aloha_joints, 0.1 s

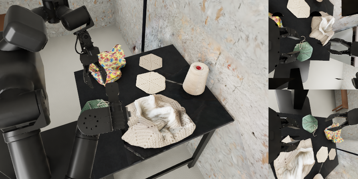R joints 2 -50 6 -153 11 70 85, 308 -158 131, 9 52 -85, 98 -18 0, 59. L joints -60 63 -55 -146 75 74 -11, 274 67 134, 7 -49 -87, -99 -15 0, 60. Camera 194 -668 924, 23 61 -76, 93 -36 0
[-1.047, 1.108, -0.964, -2.543, 1.317, 1.286, -0.191, 0.56, 0.031, -0.867, 0.101, -2.666, 0.191, 1.230, 1.476, 0.55]

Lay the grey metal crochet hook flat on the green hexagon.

done
